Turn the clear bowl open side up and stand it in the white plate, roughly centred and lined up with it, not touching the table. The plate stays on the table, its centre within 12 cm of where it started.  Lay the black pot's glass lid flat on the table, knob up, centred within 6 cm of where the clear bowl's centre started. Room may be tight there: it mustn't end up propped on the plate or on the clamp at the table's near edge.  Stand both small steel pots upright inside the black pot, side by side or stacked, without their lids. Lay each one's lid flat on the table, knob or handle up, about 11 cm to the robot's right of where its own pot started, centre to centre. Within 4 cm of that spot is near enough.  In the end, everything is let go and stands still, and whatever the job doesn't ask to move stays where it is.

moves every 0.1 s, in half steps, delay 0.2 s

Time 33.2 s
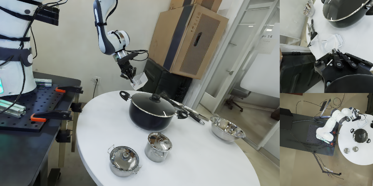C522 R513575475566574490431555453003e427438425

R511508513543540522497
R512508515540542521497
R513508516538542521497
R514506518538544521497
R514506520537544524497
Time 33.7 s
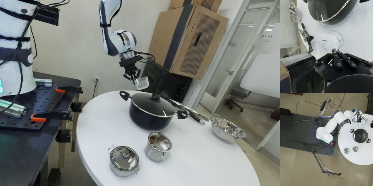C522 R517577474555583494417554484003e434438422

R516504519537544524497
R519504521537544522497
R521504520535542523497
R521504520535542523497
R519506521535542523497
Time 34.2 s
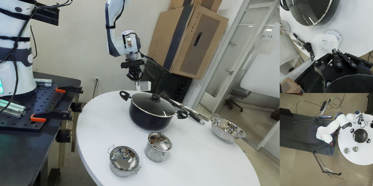C522 R520578475543590498411542518003e443438417

R518510519531538520497
R514508518523526515497
R509514518517518511497
R505520519514512508497
R504526520511510506497
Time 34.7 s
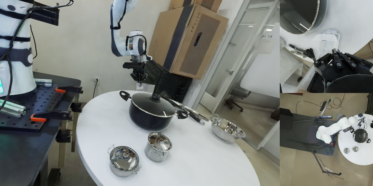C522 R524579475532595504414527544003e451439412

R504532520510508505497
R505530519510506505497
R505524519508506503497
R507518517508506503497
R507512519507504502497
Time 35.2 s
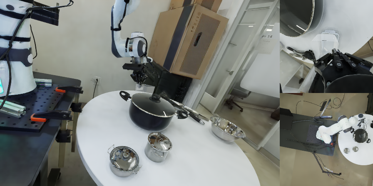C522 R523581476530595506415524548003e452440411

R507510517507504502497
R507510517507504502497
R505512513505504502497
R504510509
R502506506
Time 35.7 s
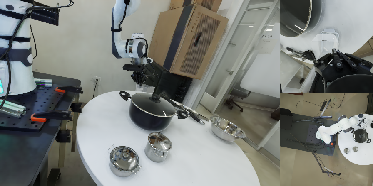C522 R524582477530595507416522550003e453441412

hold
hold
hold
R499496498
R499498498
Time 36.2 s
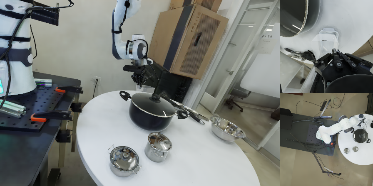C522 R524583478529595508416521551003e454443412

R499498496
R499498496
R499498496
R499498496
R499498496
R497512499
R497526499
R498538501
R499546503
R502538506
R506526509
R512514515
R516506519
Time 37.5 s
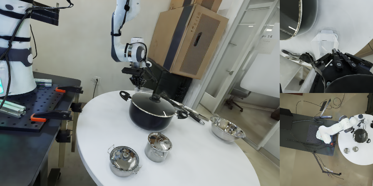C522 R523588477528596508416520550003e455445413

R516504519500500496497
R514506518
R510510513502500495497
R506514509504500494497
R504514505506500493497
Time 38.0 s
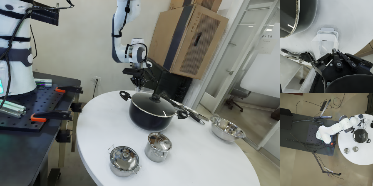C522 R525588479529595509416520550003e456447414

R503514503507500491497
R500514500507500491497
R497512497508500493497
R494510496508500493497
R494508496508500493497
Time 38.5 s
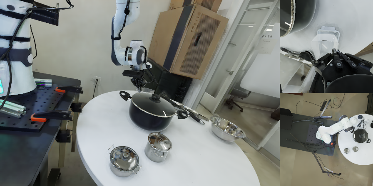C522 R526590480531594514416521550003e455449416

R493506498506500493497
R489506500
R486504503
R485502506
R485502506
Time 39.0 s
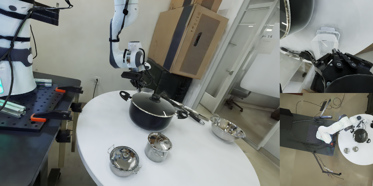C522 R525591480534592518416521551003e454450418

R486502503502500499497
R491502499503500503497
R495502498505502507497
R497502497508500510497
R499500496508500510497
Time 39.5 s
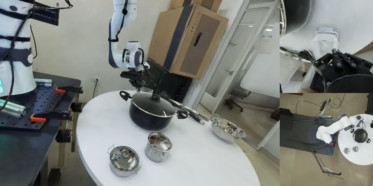C522 R524591481533592519416520551003e453450418

R502496495508498510497
R501496497506496510497
R499496498506496510497
R499496498506496510497
R500500496503496507497
